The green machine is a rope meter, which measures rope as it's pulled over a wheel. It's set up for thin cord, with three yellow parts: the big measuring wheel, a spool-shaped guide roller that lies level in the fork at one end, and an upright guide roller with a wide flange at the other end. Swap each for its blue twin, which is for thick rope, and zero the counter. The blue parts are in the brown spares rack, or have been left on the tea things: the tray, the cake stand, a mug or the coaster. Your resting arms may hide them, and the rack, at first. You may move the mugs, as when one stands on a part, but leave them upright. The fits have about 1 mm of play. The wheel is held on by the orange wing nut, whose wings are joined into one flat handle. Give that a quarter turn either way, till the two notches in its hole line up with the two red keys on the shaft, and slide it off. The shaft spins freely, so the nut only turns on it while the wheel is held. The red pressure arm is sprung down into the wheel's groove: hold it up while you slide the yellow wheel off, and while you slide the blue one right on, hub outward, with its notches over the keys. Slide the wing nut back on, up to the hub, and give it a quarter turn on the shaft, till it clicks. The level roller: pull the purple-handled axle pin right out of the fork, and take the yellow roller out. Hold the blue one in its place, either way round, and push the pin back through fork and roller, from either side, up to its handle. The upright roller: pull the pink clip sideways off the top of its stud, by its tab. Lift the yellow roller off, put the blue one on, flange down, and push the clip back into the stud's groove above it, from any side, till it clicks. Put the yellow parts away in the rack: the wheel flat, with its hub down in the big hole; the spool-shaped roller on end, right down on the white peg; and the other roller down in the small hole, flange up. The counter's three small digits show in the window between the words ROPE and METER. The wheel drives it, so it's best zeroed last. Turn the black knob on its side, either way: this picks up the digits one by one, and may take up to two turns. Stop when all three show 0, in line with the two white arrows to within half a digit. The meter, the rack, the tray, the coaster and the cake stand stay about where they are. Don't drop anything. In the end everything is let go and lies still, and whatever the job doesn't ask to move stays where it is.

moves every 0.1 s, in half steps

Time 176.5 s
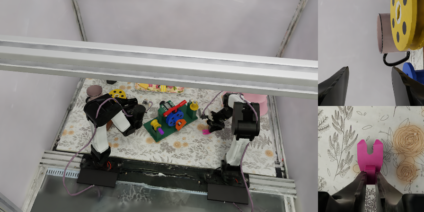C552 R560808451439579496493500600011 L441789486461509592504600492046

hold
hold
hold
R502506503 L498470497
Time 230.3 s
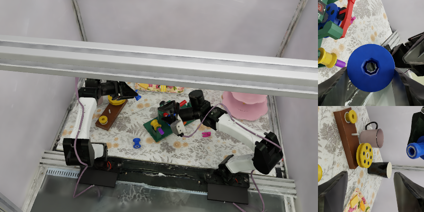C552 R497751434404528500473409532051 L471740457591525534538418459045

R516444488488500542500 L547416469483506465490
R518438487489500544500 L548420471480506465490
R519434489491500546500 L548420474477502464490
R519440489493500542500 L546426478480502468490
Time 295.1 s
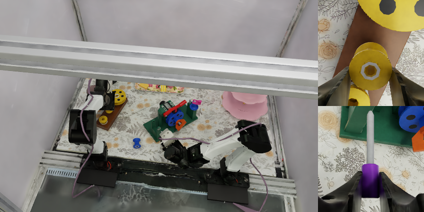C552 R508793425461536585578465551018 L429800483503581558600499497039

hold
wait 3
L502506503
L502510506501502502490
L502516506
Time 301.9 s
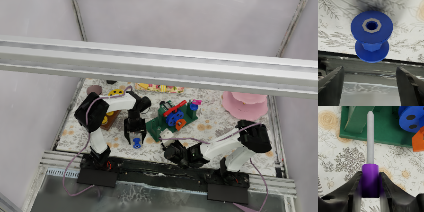C552 R508793425461536585578465551018 L468808433501598482599501511055

L511546509507500495500
L515534511507500493500
L514528512507500493500
L514524512507500493500
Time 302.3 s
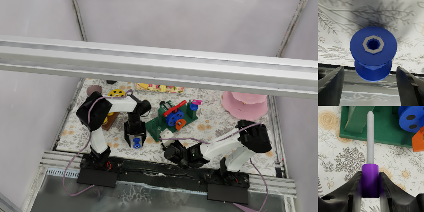C552 R508793425461536585578465551018 L468812432501598482599501511055

L511526509505500497500
L510522508
L510518508
L509518509
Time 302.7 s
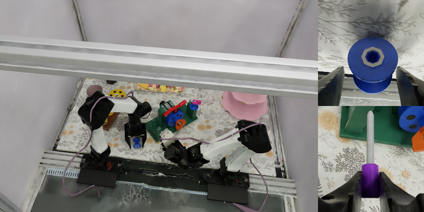C552 R508793425461536585578465551018 L468816432501598482599501512055

L505518507503502498500
L503518505
L506514505
L507508507
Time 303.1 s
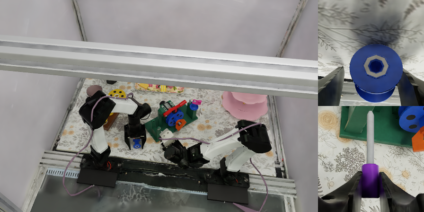C552 R508793425461536585578465551018 L467818432500598481599502511055

L509504509
L509504509
L509504509
L506504508
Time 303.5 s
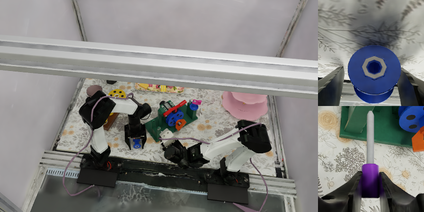C552 R508793425461536585578465551018 L468818432501598482599501511055

L506502508503500498460
L503502505502500499460
L502502503502500499460
L501500502500500500462
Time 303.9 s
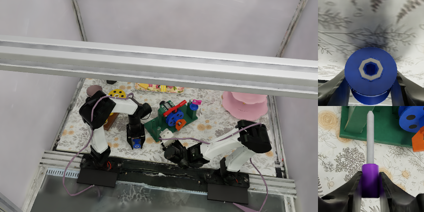C552 R508793425461536585578465551018 L468818432502598483599500511039

L501500502500500500462
L500500503500500500462
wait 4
L493472493495500503490
L484444484493498507490
L499416498498496501490
L519394516504492492490
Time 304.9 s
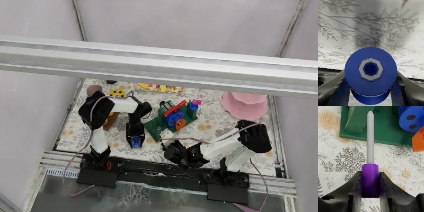C552 R508793425461536585578465551018 L468813432500598481599502511039

L542374532510480483490
L553366534508470480490
L561368531502460479490
L565370530500454476490
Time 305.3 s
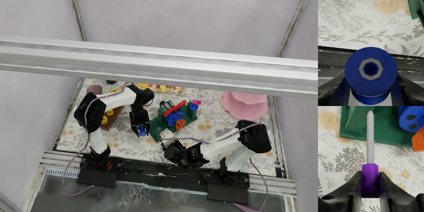C552 R508793425461536585578465551018 L478796439513599489597490521039

L571382528499452474490
L574392529499450471490
L570416529500452473490
L563436527500456476490
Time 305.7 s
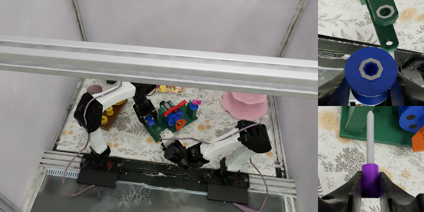C552 R508793425461536585578465551018 L488783445526596494589479541039

L556452524499462478490
L544460521502472482490
L536476516503482483490
L528490512504490485490
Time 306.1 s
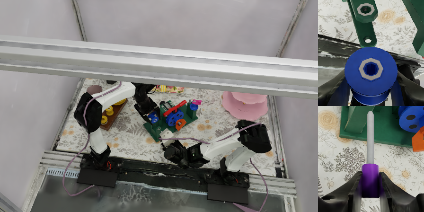C552 R508793425461536585578465551018 L492781448531595497581475553039

L523500508505496487490
L517502503503498490490
L512506499503500493490
L510504498503500493490
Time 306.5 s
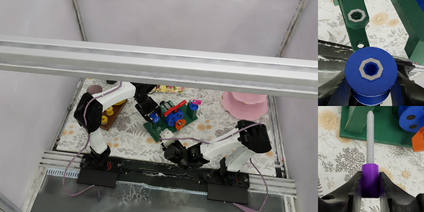C552 R508793425461536585578465551018 L494782449533594499580473554039

L508510494
L507512493
L507510493499500496490
L507502495
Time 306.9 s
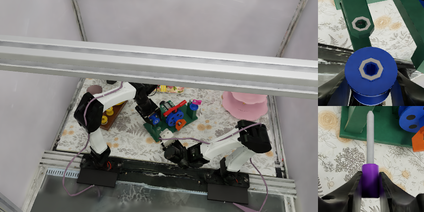C552 R508793425461536585578465551018 L494785449533595499580473554039

L508496497
L508496497
L507496495
L507496495
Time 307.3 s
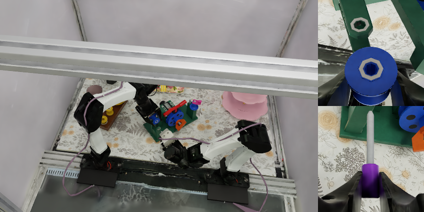C552 R508793425461536585578465551018 L494785449533594499580473554039

L507496495
L505496494
L504496495
L502496496
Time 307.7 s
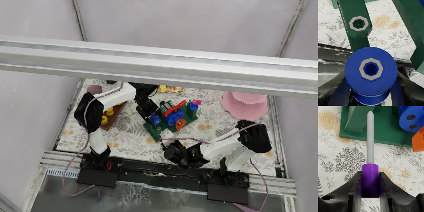C552 R508793425461536585578465551018 L495786448534594498579472554039

L502494499
L500494500
L500494500
L500494500
L500494500
L500494500
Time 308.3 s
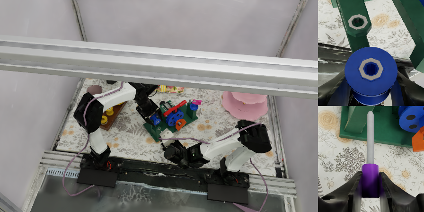C552 R508793425461536585578465551018 L495785448534594499579472554039

hold
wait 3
L503502500
L504506499500502500490
L506508498
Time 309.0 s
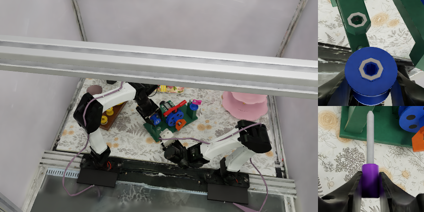C552 R508793425461536585578465551018 L495785448535594499579471554039

L507512500
L506514501
L503516500
L500520500
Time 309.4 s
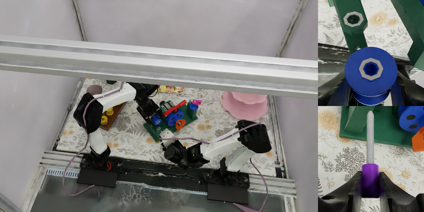C552 R508793425461536585578465551018 L496785448535594499579470553039

L500520500
L500518500
L501514502
L501512502
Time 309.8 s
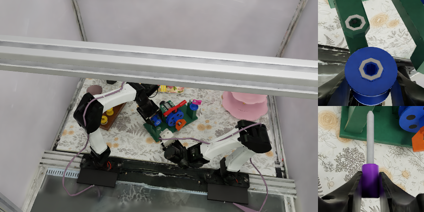C552 R508793425461536585578465551018 L496786447535593499579470553039

L498512501
L498512501
L498512501
L498508501
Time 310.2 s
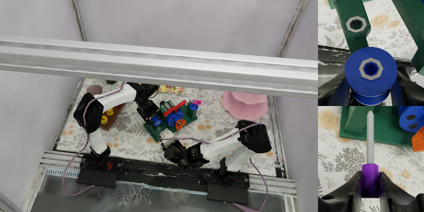C552 R508793425461536585578465551018 L496787447535594499579470553039

L501506502
L500506500
L498506501
L498502501
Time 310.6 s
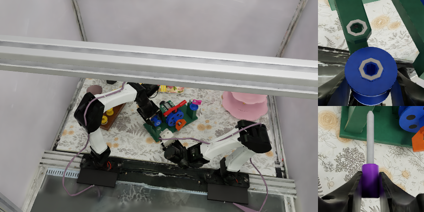C552 R508793425461536585578465551018 L496788447535594498580471553039

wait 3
R497498502 L500502500
R492498503501500502490 L501504502
R492498506 L501506502
R492498506502498503490 L501508502
R490498507 L500508500
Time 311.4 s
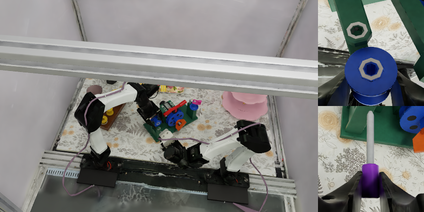C552 R507793425460535585578464551018 L496788448535594498580472553039

R492498506 L500508500
R496502508 L500510500
R497506510 L501510502
R497508510 L501512502
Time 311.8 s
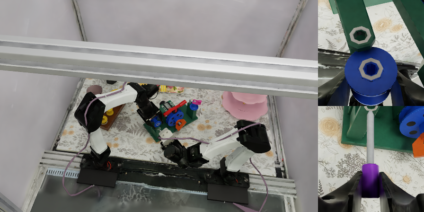C552 R507791426460533585579465551018 L496790447535594498580472553039

R497510510 L501512502
R497510507 L500510500
R498508504 L500506500
R498508501
